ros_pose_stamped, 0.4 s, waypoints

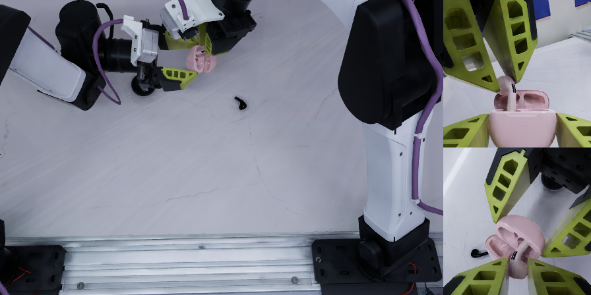R 338 -38 149, -11 36 -92, 85 51 10, 15. L 332 -11 117, -6 -100 -3, -96 6 -27, 50. Camera -98 -51 706, 41 -1 -91, -2 -100 0
right_pose: {position: {x: 0.3375, y: -0.0377, z: 0.1493}, orientation: {x: -0.475, y: -0.858, z: -0.136, w: 0.139}}
right_gripper: {position: 0.0149}
left_pose: {position: {x: 0.3322, y: -0.0109, z: 0.1169}, orientation: {x: 0.416, y: -0.583, z: 0.543, w: 0.439}}
left_gripper: {position: 0.0499}

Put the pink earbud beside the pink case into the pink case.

right_pose: {position: {x: 0.3350, y: -0.0370, z: 0.1498}, orientation: {x: -0.478, y: -0.857, z: -0.137, w: 0.136}}
right_gripper: {position: 0.0108}
left_pose: {position: {x: 0.3322, y: -0.0109, z: 0.1167}, orientation: {x: 0.416, y: -0.583, z: 0.543, w: 0.439}}
left_gripper: {position: 0.0085}
